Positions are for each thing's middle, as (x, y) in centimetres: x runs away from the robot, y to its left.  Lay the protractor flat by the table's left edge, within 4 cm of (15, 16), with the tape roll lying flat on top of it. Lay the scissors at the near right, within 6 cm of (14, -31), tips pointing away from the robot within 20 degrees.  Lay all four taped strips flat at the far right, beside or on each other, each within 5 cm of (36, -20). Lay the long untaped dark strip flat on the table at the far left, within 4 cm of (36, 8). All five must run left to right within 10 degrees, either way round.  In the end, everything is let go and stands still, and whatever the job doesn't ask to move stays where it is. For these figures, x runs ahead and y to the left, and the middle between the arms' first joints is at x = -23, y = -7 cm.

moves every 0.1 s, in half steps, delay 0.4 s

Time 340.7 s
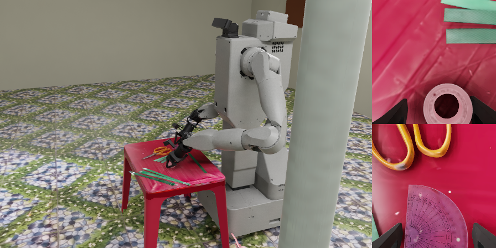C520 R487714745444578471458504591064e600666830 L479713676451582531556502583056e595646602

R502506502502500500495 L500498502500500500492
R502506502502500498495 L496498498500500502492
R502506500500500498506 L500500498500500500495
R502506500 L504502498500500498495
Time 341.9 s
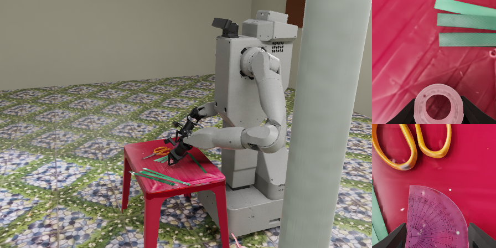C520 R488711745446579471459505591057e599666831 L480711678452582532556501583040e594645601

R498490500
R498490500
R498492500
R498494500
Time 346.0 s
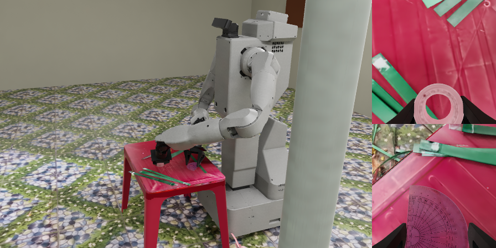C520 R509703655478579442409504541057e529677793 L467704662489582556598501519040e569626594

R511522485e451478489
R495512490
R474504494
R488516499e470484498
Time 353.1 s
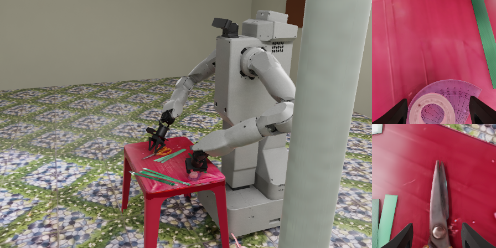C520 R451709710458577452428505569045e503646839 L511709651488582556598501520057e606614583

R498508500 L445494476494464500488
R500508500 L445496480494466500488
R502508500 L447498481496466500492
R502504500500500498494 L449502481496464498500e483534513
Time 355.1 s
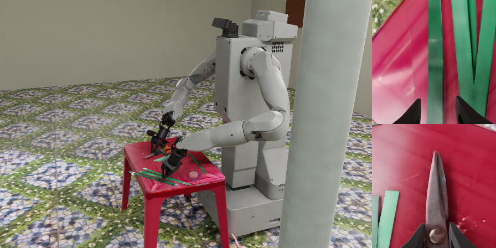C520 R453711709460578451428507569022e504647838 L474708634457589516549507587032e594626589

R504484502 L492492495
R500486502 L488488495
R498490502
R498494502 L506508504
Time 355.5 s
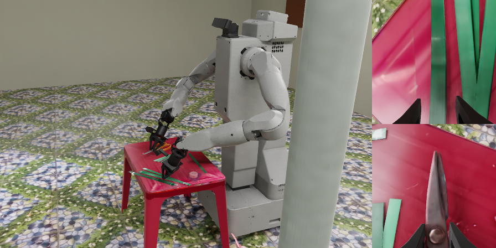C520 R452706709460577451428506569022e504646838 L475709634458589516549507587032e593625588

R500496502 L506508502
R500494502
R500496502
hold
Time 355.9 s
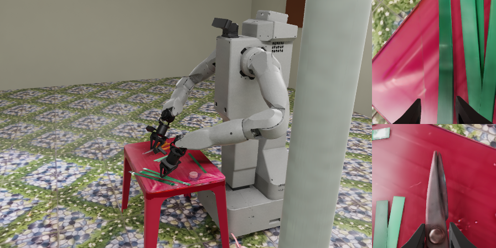C520 R452705709460577451428507569022e504646839 L473706633456589516549509587032e593624588

hold
hold
hold
hold
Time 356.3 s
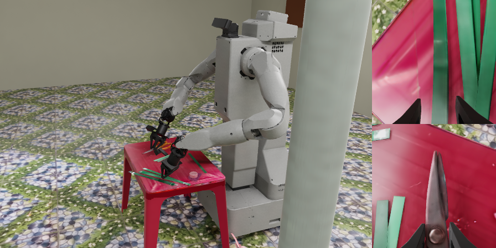C520 R452705709460577451428506569022e504646839 L473708634457589516549508587032e593624588

R508498525500508500500 L500510500
R517496551500516500500 L498522498500504500500
R526500568500518500500 L498528500
R529508572500518498500 L498528500
R528506568500518498500 L497520508
R524498566500518500500 L497516510
R526498564500518500500e541486545 L499514508
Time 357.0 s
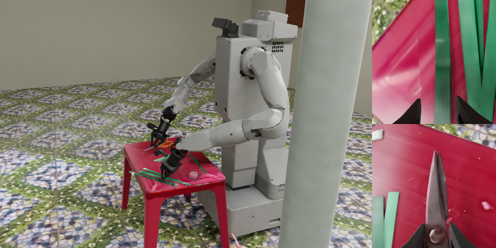C520 R453703715456577454433506574022e506644843 L473710632457589516549508587032e593624588

R526498566500518500500e543484543 L502514506
R532504568500520498500 L502514506e490494497
R538510569500518496500 L502512506e490492497
R530512566500518498500 L498504504
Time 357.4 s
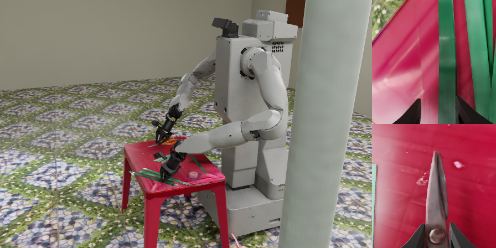C520 R458703728450577460443506582022e513640853 L472712632456588516550508586032e592625588

R522510566502518500500 L498508506
R517528551502514500500 L500510506500500500494
R514544533500510500500 L501512508500500500494
R507546518e524518500 L501510508500500500488
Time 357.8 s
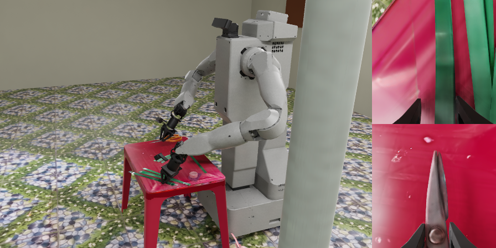C520 R464703741446577467455507589022e519636861 L473714632457589516550509586032e590624588

R506540504e522524493 L500510506500500500488
R506528494 L500510504498500500488
R507522492 L500510502498500500492e490494497
R502510496498498500518 L502510504500502500493e492494497
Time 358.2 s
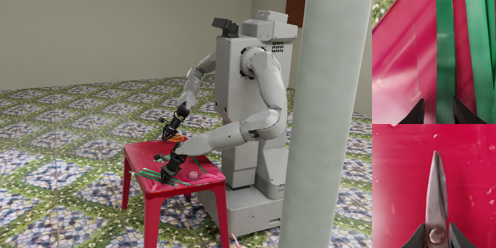C520 R465708751442577473464505593022e523633865 L473715633457589517550508586024e590624588

R500504498500500500518 L502508502500502500495
R500502498500500500513 L502508504500500500495
R500502496 L504510504498500498504
L504508504
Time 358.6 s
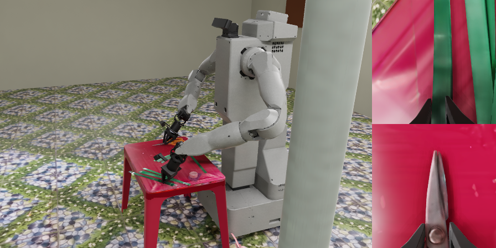C520 R466713751443578473464506593025e526636865 L472715633456588516549508587013e590624588

L504508504
L506508504
L504508506
L504508504
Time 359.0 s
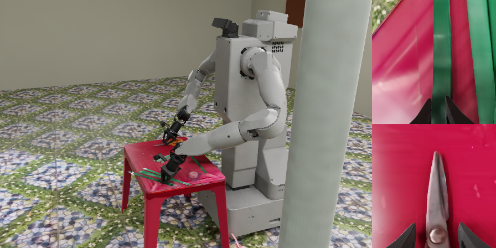C520 R466713751443577473464506593039e526636865 L472715632456588516549509587013e589623588

L506490504
L506476504
L504478500
L500474498
L496470496
L495470492
L494472496
Re512508499 L498476498
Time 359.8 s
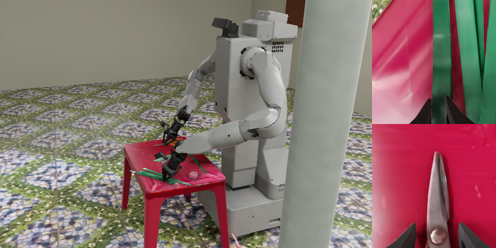C520 R466713751443577473464506593039e526636864 L474713634457589516550508586013e590623588

Re512508499 L498478498
R506504500 L498478498e497478490
R508506501 L496480498e495476490
R496498502 L492478493
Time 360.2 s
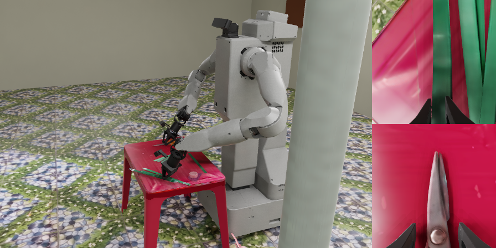C520 R466713751442577473464506593039e526636864 L473710633457589516550509586013e590621587

R494496502 L488480493
L494490496
L498494498
L498494498
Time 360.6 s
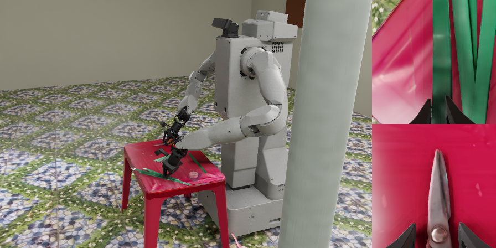C520 R467714751443577473464506593039e527637864 L475708634459590516550507586013e590619586

L498494498
L498494500
L498496500
hold
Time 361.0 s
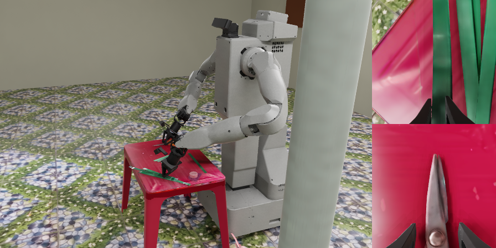C520 R466713751442577473464506593039e527637864 L473707633457589516550509586013e590618585

hold
hold
R502470498 L488498525500508500500
R502442496500498500500 L477498551500516500500
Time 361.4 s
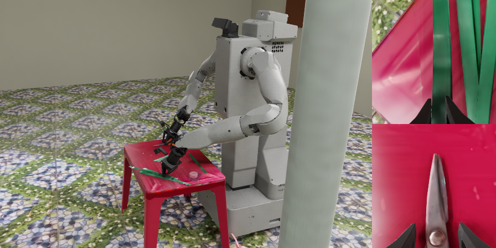C520 R466713751442577473464506593039e527637864 L473706633457589516550509586013e590618585

R516432477500484500500 L466496568500520502500
R524444471502472498500 L461494580502520502500
R533462460502464496495 L465496576500520500500
R539474454502462496495e494500498 L465496572500520500500
R539486452502460498500e497512492 L464496568500520500500
R541492451502462498500 L463496570500520502500
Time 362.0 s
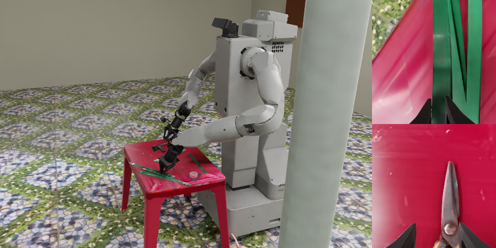C520 R469705748446578469457507590039e526634866 L469705642458589520558508581013e584619587

R548500447502462496500 L463496570500520502500
R540492444502460496500 L467496572500520500500
R532488446502462498500 L465494572500518502500
R532488446502462500500 L463494572500520502500
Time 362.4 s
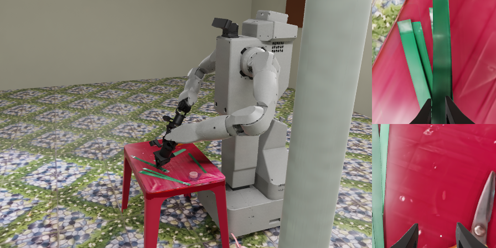C520 R477701739459580457434506575035e524633865 L463705655462589526568508573013e574622590

R538492444502460500500 L465496574500520500500
R536494446504460500500 L463496572498520502500
R530492446504462500500 L463494574500520502500
R530490444502462500500e439502454 L465494574500520502500
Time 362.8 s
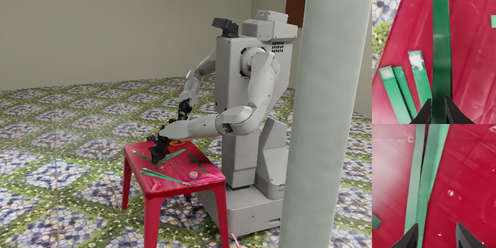C520 R486701730474583450418507556035e521636862 L458705666465589530576508565013e565623594

R532490444502462502500e431496449 L465494572500520502500
R534492442504458502500e424492441 L467494574500520502500e449518545
R532490436504454504500e416492428 L465498572500520502500e453524551
R537488428504450504500e411492416 L467506574500518500500
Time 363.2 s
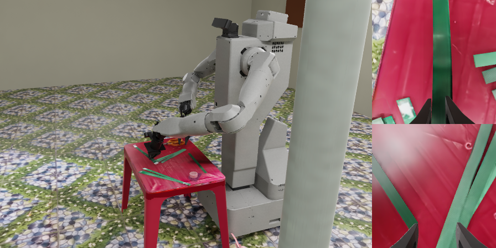C520 R497701719493585448404508527035e513640854 L451704681470589535585508553013e552624601

R541490428506448504500e406486408 L484536561500516498500
R539492430506450504500e406480404 L487542545500512500500
R528492444504460504500e417476416 L490532525e492530532
R521496449504464504500e429476423 L499526510e505532520
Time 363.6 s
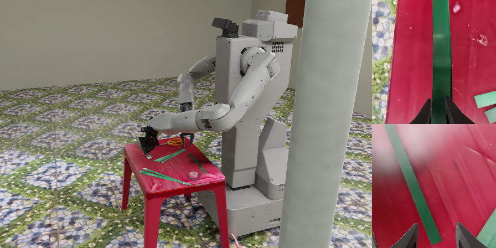C520 R505702711505586449401509505035e503639846 L444702693474588539591509541013e542625609

R517500457502470504500e440480432 L506526506
R508500462500478506500 L508526505
R504498472500486504500 L504520504
R503500484500492502500 L502512506
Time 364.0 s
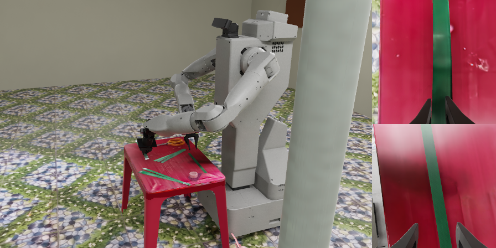C520 R512702703517587455402510481035e492637834 L441708701476588541593509534013e537629616

R500508494 L502508506
R498512498 L502508506e505518510
R498514498 L502510506e507520510
R498514498 L505516508
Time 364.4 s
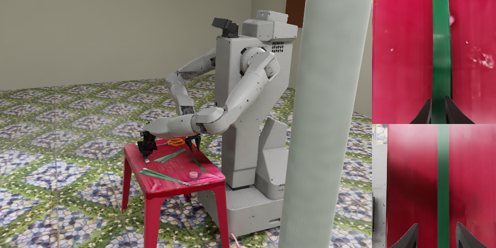C520 R515702697522589459406508468035e484635825 L442712700477588541593508535013e538632617

R502512498 L507516509
R502508498 L504508506498502500514
L502504504498502500514
L502502506500500500510
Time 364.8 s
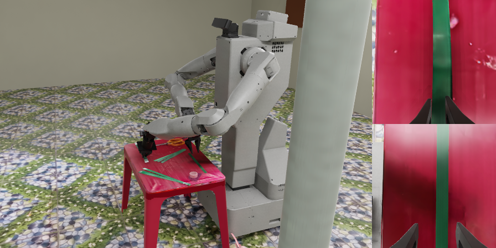C520 R514705697522589459406508467035e484635824 L441712700476588541593509535013e539633617

L502502506
L502504506
L502502504
hold
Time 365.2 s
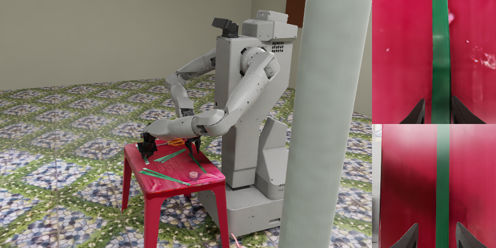C520 R515706697522589460406508467035e484636823 L442714700477589540593509535025e539634618

hold
hold
hold
hold
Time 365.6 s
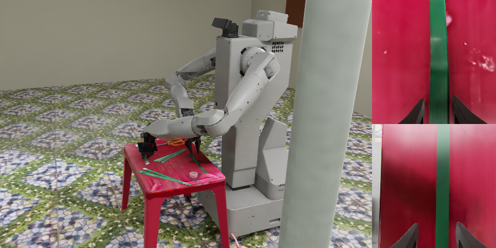C520 R515706697522589459406508467035e484636823 L442714701477588541593508535026e539634618

L500472496
L502444496
L513436481500496500500
L519440457500490502500
L532466438500486500513
L544486433500484498513
L552504433500482496507
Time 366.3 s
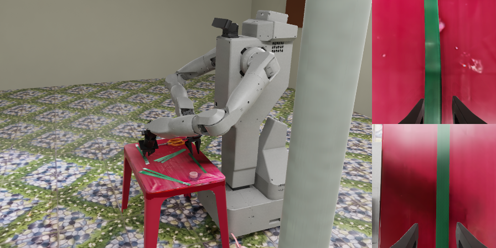C520 R515706697522589459406508467035e484636823 L443711702478589540594508534026e539633617

L554508437500484496500
L552506441500484498500
L548502439500484498500
L550504437500484498500
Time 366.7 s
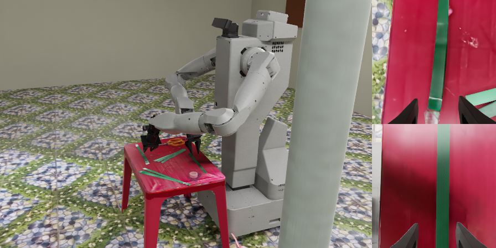C520 R515706697522589459406508467035e484636823 L448700691472588538589510544038e548630607

L550506435500484498500
L552506437500484498500
L550506439500484498500
L550504439500484498500e560476468
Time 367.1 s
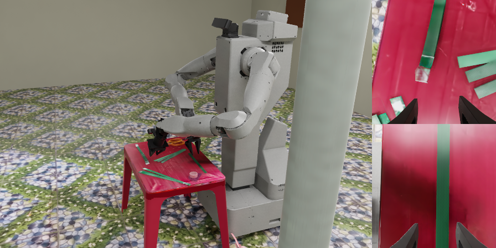C520 R515706697522589459406508467035e484636823 L457700680468588535584509553038e561630600

L552506439500484496500e560472468
L550502437500484498500
L540496434500484500500
L548500439502484498500
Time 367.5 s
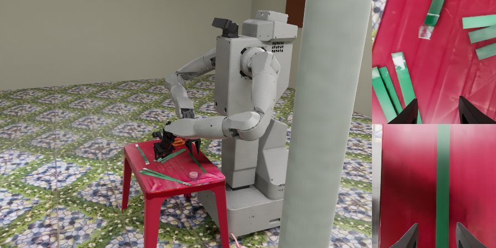C520 R515706697522589459406508467035e484636823 L464701670465588531579510561038e572629595

L552506441502484498500
L554508441500484498500
L550506439500484498500
L548502441500484500500
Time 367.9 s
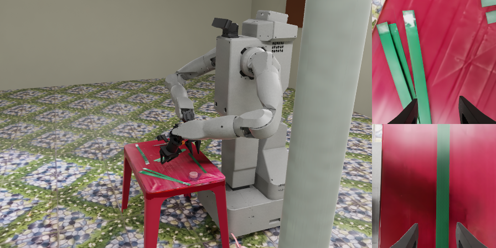C520 R515706697522589459406508467035e484636823 L474700657462588527570509570038e585624589

L544504445500486500500
L535506462502490498500
L526508472502492498500
L520508475500494500500e516480493
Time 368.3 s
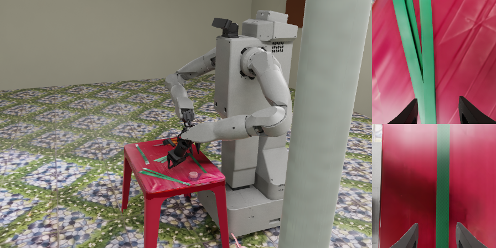C520 R515706697522589459406508467035e484636823 L483701646459588522562509578038e596620586

L519508479500494500500e512480493
L515506481
L501496482
L499502490
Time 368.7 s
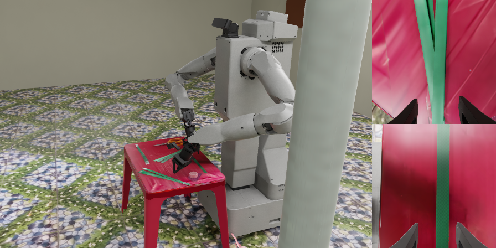C520 R515706697522589459406508467035e484636823 L488702638458589520557509582038e603616584

L500508496
L500514498
L500516500
L502516500
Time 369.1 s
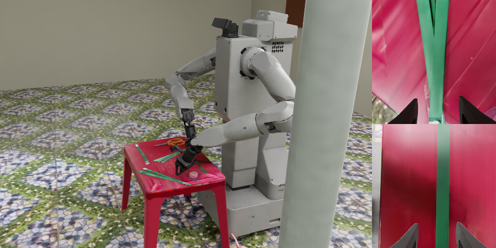C520 R515706697522589459406508467035e484636823 L492704636458589519555508583038e605614583

L500508504
L500502504
hold
hold
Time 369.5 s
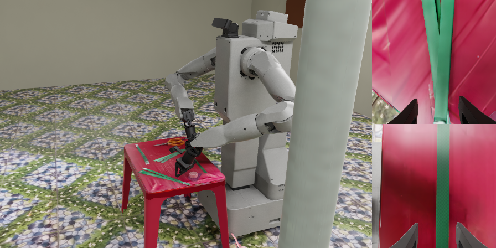C520 R515706697522589459406508467035e484636823 L492706635458589518555509583038e606614583

L496514504
L494526506
L496532506
L502530506
L502522502
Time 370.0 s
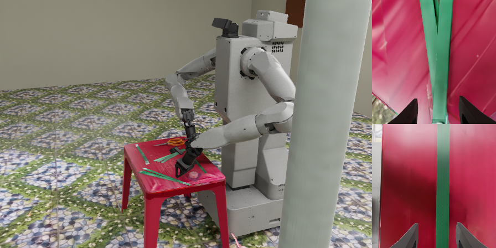C520 R515706697522589459406508467035e484636823 L492707635458589519555509583038e605615583

L500516500
L500512500
L500510502
L502510502
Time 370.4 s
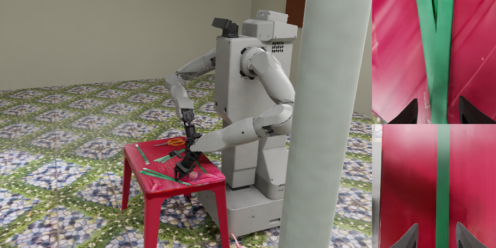C520 R515706697522589459406508467035e484636823 L491712636458589519555509583038e603618585

L502510502
L500510500500500500495
L500512500500500500495
L500512500500500500488
